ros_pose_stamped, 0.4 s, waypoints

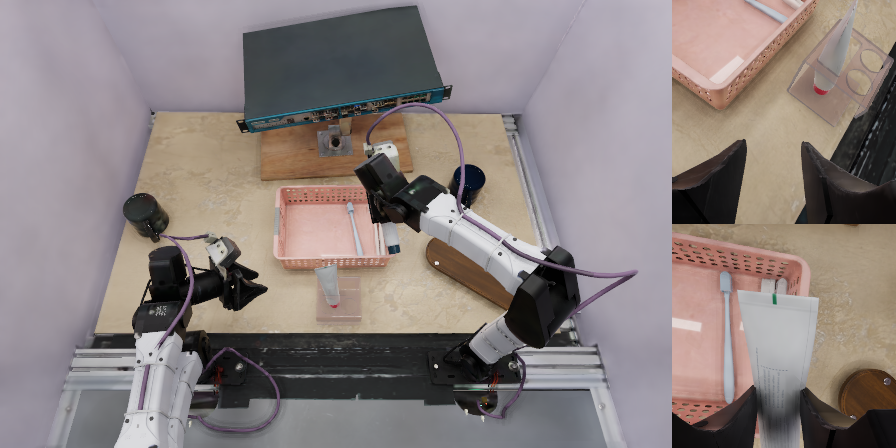R 316 -107 178, 64 -1 -76, 16 -98 14, 28. L 160 176 133, 47 -82 -34, -79 -56 25, 42. Camera -160 17 970, 48 -1 -88, 0 -100 1
right_pose: {position: {x: 0.3161, y: -0.1067, z: 0.1785}, orientation: {x: 0.934, y: 0.100, z: 0.341, w: 0.040}}
right_gripper: {position: 0.0275}
left_pose: {position: {x: 0.1598, y: 0.1765, z: 0.1329}, orientation: {x: 0.756, y: -0.311, z: 0.454, w: 0.354}}
left_gripper: {position: 0.0419}

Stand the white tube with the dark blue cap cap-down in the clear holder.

right_pose: {position: {x: 0.2695, y: -0.0765, z: 0.2378}, orientation: {x: 0.849, y: 0.169, z: 0.488, w: -0.111}}
right_gripper: {position: 0.0205}
left_pose: {position: {x: 0.1597, y: 0.1764, z: 0.1327}, orientation: {x: 0.756, y: -0.310, z: 0.454, w: 0.355}}
